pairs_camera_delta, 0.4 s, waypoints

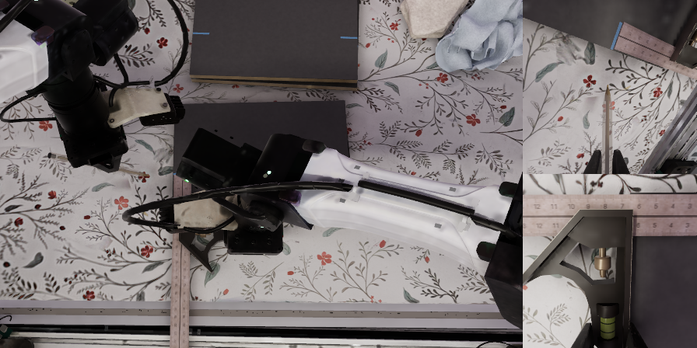R -24 70 856, -20 30 93, -3 -95 30, 26. L -193 -15 830, 10 54 84, 35 77 -53, 7. Camera 875, -1 -30 -95

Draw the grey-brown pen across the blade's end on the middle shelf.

R: position x=+12 y=-11 z=-56 rotation rx=+0.0 ry=+1.1 rz=+0.3 grip=-26 | L: position x=+6 y=-15 z=-18 rotation rx=+7.7 ry=+11.7 rz=-4.5 grip=-7
